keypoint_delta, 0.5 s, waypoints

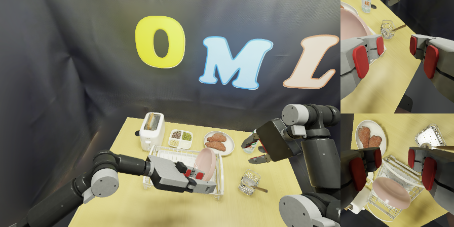R 397 703 467, -10 94 33, 26 35 -90, 61. L 149 649 299, 81 57 12, 39 -39 -84, 61. Base. Head 0 43. Camera 954, 0 68 74, 100 0 0

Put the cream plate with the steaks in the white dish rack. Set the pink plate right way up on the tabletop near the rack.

R500500500498498505501501497 L500500500502498497498502504 B526500506
